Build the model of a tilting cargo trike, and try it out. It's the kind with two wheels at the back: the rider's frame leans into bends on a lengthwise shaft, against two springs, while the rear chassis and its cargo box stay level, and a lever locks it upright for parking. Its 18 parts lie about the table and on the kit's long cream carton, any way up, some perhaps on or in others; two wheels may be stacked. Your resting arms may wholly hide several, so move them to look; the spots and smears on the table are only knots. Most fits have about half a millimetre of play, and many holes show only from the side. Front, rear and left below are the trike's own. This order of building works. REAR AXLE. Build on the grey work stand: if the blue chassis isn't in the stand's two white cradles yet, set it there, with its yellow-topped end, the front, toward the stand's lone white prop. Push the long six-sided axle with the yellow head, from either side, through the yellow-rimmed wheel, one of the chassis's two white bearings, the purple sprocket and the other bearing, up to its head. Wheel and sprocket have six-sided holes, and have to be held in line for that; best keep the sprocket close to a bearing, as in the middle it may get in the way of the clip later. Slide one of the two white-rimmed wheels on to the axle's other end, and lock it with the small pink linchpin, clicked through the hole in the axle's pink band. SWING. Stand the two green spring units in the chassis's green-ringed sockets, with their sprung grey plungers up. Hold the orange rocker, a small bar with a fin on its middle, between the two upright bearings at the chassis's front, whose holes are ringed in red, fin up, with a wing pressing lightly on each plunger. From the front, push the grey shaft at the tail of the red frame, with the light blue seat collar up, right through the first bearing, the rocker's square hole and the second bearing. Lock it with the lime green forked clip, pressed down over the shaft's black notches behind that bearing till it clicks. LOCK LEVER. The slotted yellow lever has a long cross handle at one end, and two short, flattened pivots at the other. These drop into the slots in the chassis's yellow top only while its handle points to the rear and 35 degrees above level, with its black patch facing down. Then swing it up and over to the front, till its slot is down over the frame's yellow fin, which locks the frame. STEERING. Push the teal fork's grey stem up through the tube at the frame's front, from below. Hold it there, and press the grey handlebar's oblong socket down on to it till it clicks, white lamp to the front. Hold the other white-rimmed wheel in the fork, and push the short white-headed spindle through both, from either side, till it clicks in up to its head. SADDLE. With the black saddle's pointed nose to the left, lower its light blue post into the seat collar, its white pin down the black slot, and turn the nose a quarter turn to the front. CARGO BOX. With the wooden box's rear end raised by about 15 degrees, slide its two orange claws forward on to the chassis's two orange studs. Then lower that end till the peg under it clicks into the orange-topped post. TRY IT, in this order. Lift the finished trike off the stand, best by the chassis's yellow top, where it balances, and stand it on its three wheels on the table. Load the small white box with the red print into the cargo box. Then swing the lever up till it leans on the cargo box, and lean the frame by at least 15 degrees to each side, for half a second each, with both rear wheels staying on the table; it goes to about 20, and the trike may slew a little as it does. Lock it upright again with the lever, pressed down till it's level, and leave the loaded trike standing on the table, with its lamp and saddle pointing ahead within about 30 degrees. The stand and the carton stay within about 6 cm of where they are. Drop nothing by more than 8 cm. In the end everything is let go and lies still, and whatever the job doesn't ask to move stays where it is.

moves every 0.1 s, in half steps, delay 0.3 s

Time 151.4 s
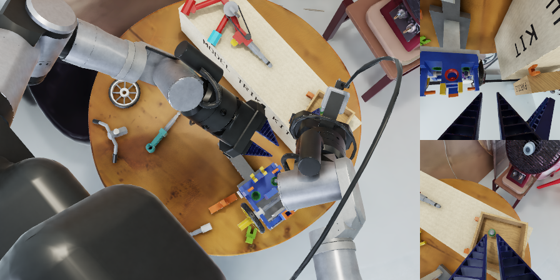C581 R556775308520574564595500469017e542696203 L530781287566568468553488584025e430694318

R502508506
R500510507
R501508504
R501506504
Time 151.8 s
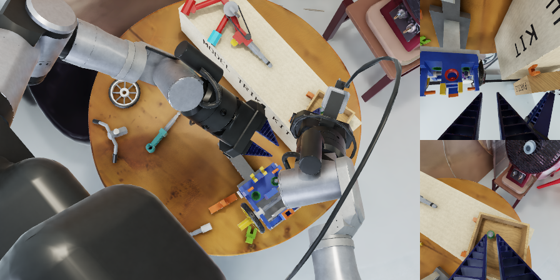C581 R556777309521574564595500469017e541697205 L530781287566568468553488584025e430694318

R501506504
R500504503500498500482
R500502500500498500482
R500500500500500500492
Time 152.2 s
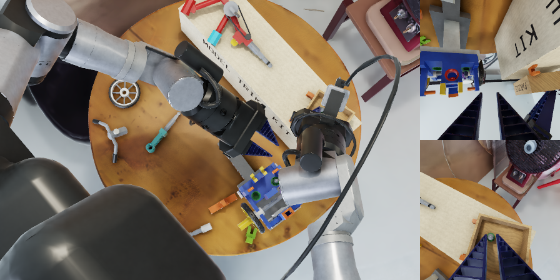C581 R556778310520574564595500469017e540697206 L530781287566568468553488584025e430694318

R502500499500500500493
R502500499500500500493
hold
hold
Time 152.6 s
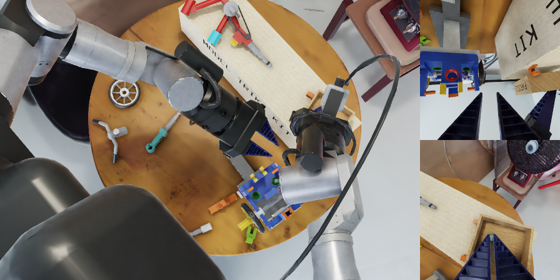C581 R556779310520574564595501470008e540697207 L530781287566568468553488584025e430694318

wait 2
R500474500 L497500500494496502500
R500446500 L496498498485490504500
R485436486 L494498499481486504500
R470444470502502499493 L494498502478486504500
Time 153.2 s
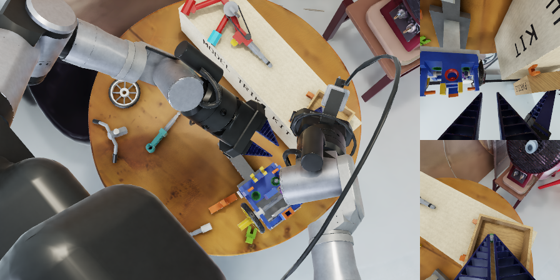C581 R556777309520574564595500470008e541696205 L530781287566567467552490585025e429694317

R464458462500502500493 L496500501481488504500
R460474457501502502493 L495500504481486504500
R459488449501504502493 L496498501481488504500
R453498441500504503493 L493500500481488504500
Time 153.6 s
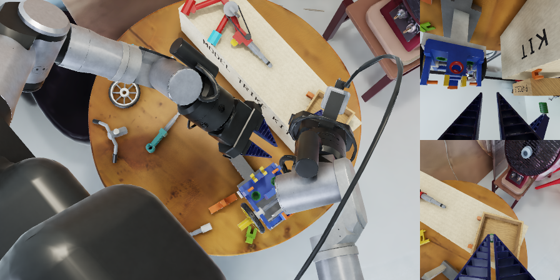C581 R552766304521574564595500469008e544696198 L529780287567564464545504589025e427697315

R452504446500504503493 L496498501481486504500
R453514445 L493498500481486504500
R452520443498504501493 L493498500481488504500
R457526443 L494500502481486504500
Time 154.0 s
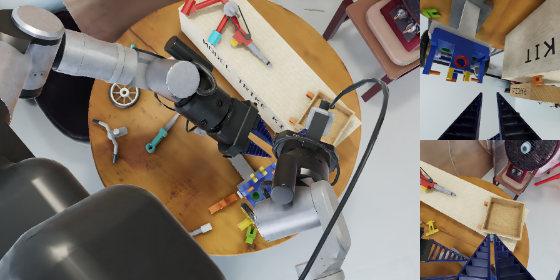C581 R544765293523574563594500466008e542699188 L528779286569561461536518592025e425699314

R456532448497504502493 L496500501481486504500
R459536446 L494498499481488504500
R457538450500504503493 L494498502481488504500
R460542450 L494498502480486503500
